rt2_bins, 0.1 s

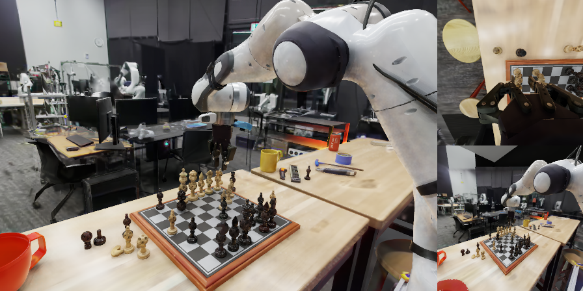R 659 -118 117, 0 0 -100, -100 2 0, 39. Camera 28 472 418, 72 -65 -25, -66 -75 5

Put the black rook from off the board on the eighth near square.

0 128 118 123 128 128 128 132
